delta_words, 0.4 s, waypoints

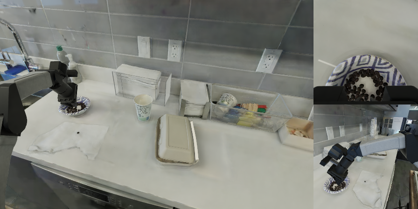R -413 529 651, -4 81 58, 100 0 7, 17. Camera 564, 1 62 79, 100 -2 0

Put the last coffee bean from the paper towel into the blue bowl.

R right 19 up 59 near 31 tipaway 3 ccw 1
